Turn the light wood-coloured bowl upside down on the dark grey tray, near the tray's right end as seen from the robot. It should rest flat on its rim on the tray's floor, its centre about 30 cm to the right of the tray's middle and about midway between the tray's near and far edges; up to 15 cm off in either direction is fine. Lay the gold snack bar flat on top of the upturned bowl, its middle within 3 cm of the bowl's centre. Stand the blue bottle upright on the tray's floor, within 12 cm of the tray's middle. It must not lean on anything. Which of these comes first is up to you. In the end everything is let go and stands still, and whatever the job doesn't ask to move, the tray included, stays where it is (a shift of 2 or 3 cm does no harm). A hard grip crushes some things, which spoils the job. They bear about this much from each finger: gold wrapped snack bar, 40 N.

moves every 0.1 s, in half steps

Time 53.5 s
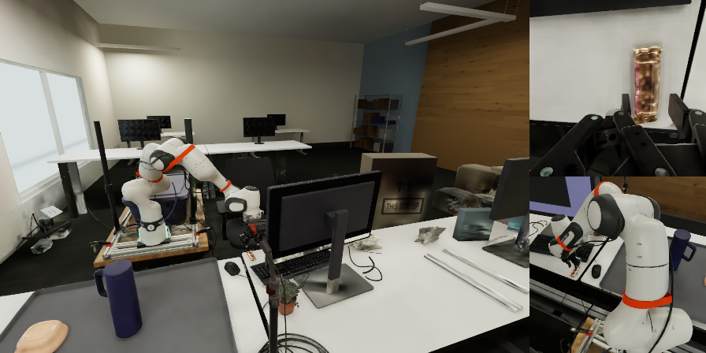C516 R480691547499600501407500463038e383557546

R500496503
R500496503
R498496501
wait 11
R497504500498498501522
R496510498498498501522
R496516498498498501522
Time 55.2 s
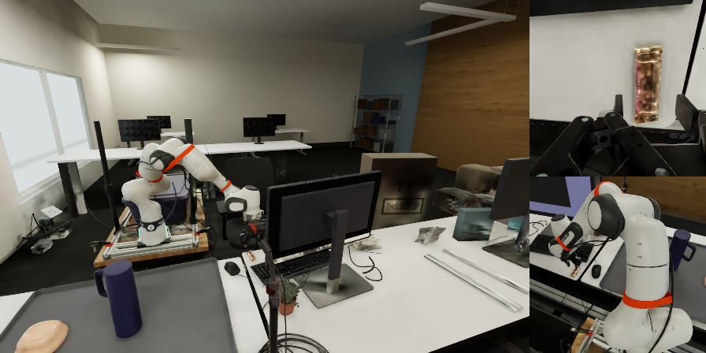C516 R481691547500600500407500462055e383557546

R496522498500498500510
R496528498
R498532497
R500532497
R503534498
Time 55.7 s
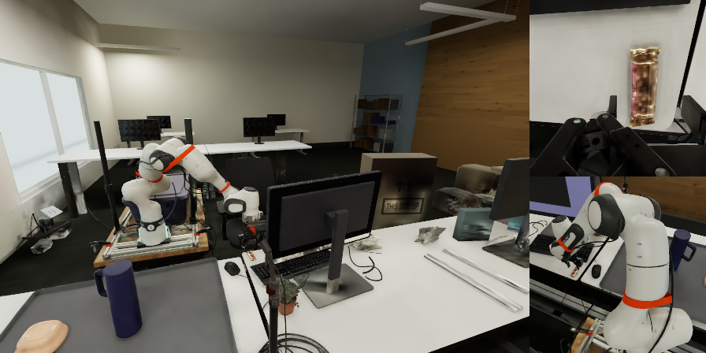C516 R479693546500600500408500461060e383557545

R504536499
R504538499
R506540501
R507542499500500500500
R507542499
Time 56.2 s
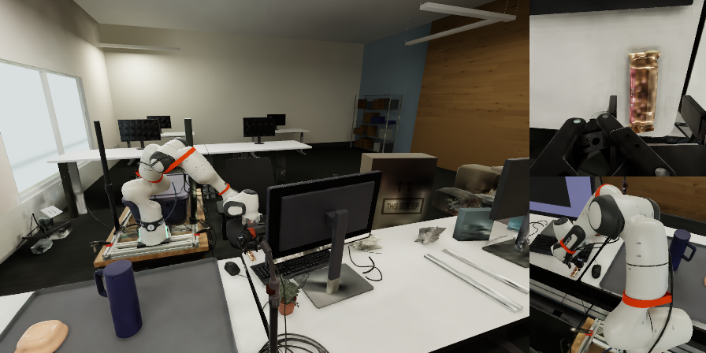C516 R479696546500600500408500461060e384559544

R508540501
R510538503
R510538503
R510534503
R512536503
